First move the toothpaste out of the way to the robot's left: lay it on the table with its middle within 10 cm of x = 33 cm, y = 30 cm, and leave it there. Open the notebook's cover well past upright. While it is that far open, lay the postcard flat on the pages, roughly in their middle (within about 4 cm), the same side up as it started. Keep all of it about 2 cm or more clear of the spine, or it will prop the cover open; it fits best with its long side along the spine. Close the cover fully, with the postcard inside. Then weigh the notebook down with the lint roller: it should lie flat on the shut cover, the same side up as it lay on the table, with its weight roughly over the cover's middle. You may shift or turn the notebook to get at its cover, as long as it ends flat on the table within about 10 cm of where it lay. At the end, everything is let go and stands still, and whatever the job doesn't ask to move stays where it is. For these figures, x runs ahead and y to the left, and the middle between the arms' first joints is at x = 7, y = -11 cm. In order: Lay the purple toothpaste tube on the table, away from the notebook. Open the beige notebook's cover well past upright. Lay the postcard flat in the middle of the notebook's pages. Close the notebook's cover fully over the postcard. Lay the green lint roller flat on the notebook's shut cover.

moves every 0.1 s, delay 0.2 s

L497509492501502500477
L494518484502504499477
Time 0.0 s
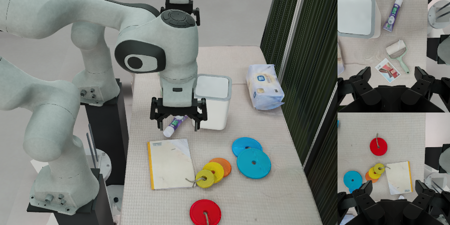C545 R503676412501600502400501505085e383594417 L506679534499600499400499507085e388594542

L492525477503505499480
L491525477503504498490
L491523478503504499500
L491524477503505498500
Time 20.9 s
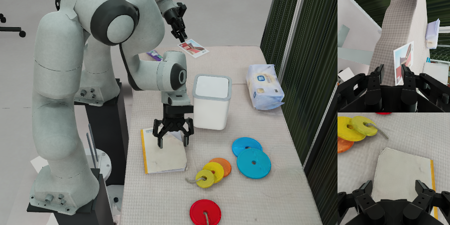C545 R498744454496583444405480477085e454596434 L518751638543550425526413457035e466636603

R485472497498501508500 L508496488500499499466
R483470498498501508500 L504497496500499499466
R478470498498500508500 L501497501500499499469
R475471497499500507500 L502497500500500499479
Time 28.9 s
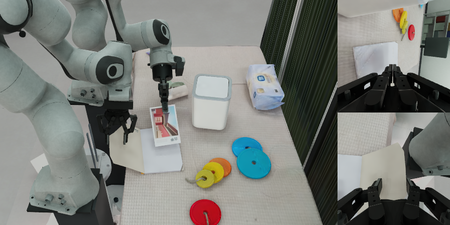C545 R450731449492588453402484488047e400588418 L492724477506555417505417445002e432587534

L501515475
L502515487
L502512494
L502510502500500500514
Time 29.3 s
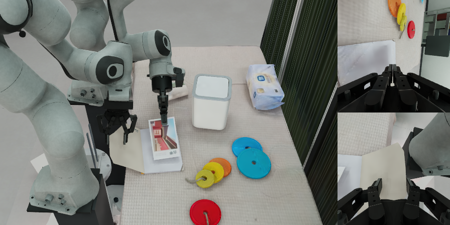C545 R450731449492588453402484488047e400588418 L491730468505556417504417444002e441588531

L502511504500500500510
L501514506500500500521
L501515505500500500512
L501516504500500500515
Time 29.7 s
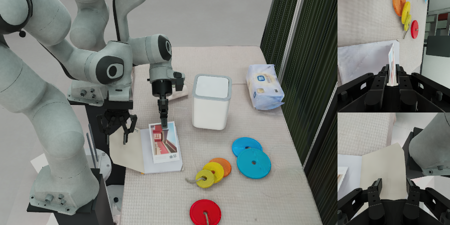C545 R450731449492588453402484488047e400588418 L491734470505556417504417444020e448590531

L502518504499500500506
L502518503499500499505
L502518503
L501510509
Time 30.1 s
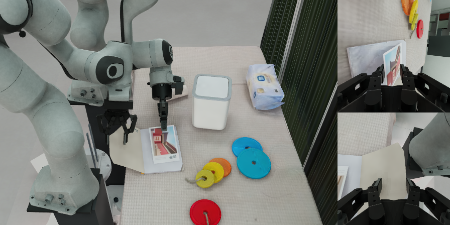C545 R450731449492588453402484488047e400588418 L491741471505556417504417444030e456593531

L501503515
L501498521
L499498521
L500490516
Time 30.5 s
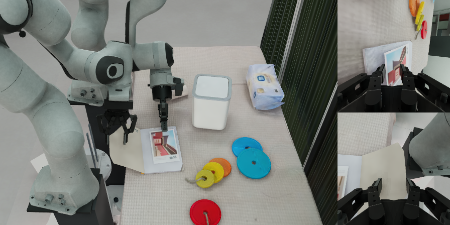C545 R450731449492588453402484488047e400588418 L491743478506556417504417444030e459594533

L501483510
L502480506
L500487504
L500492503
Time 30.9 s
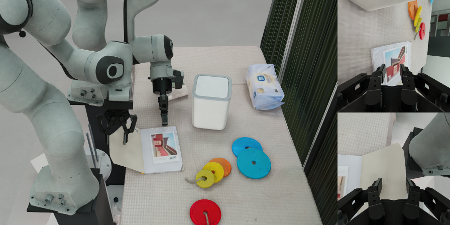C545 R450731449492588453402484488047e400588418 L492738482506556417503417444030e454591535

L502492503
L502491503
L501492503
L500493503
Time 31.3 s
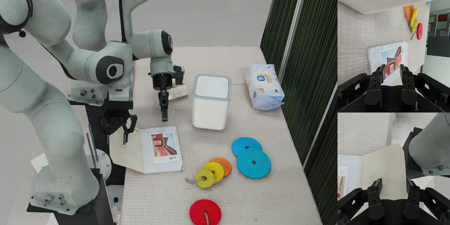C545 R450731449492588453402484488047e400588418 L492735483506556417503417444030e448590535

L501492503
L501493502
L500496501
hold
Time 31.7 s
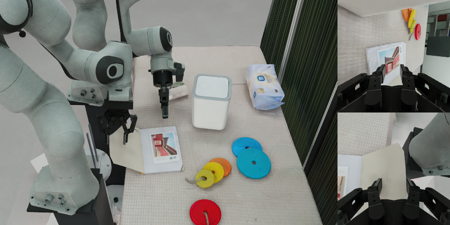C545 R450731449492588453402484488047e400588418 L492732484506556417503417444030e445588535

hold
hold
hold
R508493501499500502489 L501497512501506498525
R515485502498500503489 L501494523502511495525
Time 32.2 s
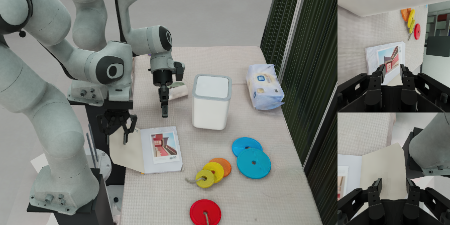C545 R450731449492588453402484488047e401588418 L492732484506556417503417445030e443588536

R523480503497500505490 L503491533502513493522
R523481504497499505500 L501491533502513493512
R525486504497499505500 L500493532502514493500
R529487504497500505500 L502493533502514492500
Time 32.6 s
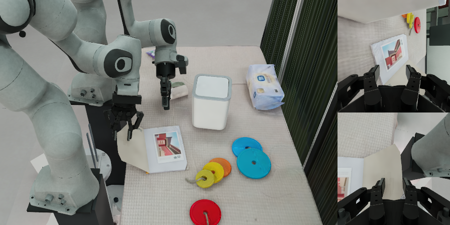C545 R458725450487586451403479488035e405588420 L492730495496558419486419443056e441588539

R532491504497500505500 L501495534502515492500
R533494504497499506500 L500495533503515493500
R529498505497498504500 L501496533503514493500
R527498505497497503500 L501496533502514493500
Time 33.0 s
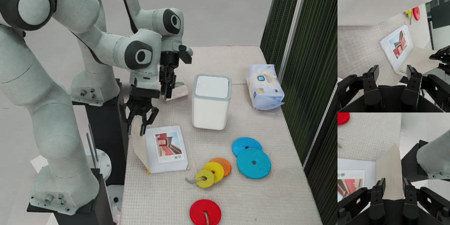C545 R472721452481583447405471488035e418587425 L493727510485563424462425445055e439587542

R523498505498495501512 L500498533502514492500
R519497504498493501512 L501499533502515493500
R519502503498494500516 L502501533502515493500
R521507503498495500507 L502501534502515493500
